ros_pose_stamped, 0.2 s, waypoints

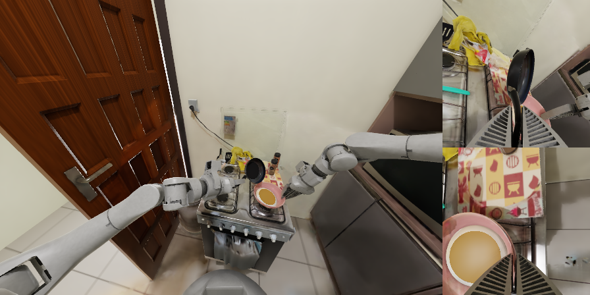R 484 -310 86, 21 24 -95, -20 -94 -28, 4. L 483 -75 204, 56 -68 -47, -40 -72 57, 14. Base. Camera 51 25 665, 85 -1 -53, 0 -100 0
right_pose: {position: {x: 0.4837, y: -0.3100, z: 0.0864}, orientation: {x: -0.981, y: 0.113, z: -0.089, w: 0.133}}
right_gripper: {position: 0.0039}
left_pose: {position: {x: 0.4834, y: -0.0751, z: 0.2041}, orientation: {x: 0.852, y: -0.080, z: 0.363, w: 0.368}}
left_gripper: {position: 0.0136}
base: {forward: 0.0000, left: 0.0000, turn_left: 0.000}

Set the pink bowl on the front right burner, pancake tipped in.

right_pose: {position: {x: 0.4835, y: -0.3094, z: 0.0867}, orientation: {x: -0.981, y: 0.113, z: -0.083, w: 0.133}}
right_gripper: {position: 0.0000}
left_pose: {position: {x: 0.4846, y: -0.0702, z: 0.2055}, orientation: {x: 0.854, y: -0.073, z: 0.355, w: 0.374}}
left_gripper: {position: 0.0000}
base: {forward: -0.0001, left: -0.0001, turn_left: 0.000}
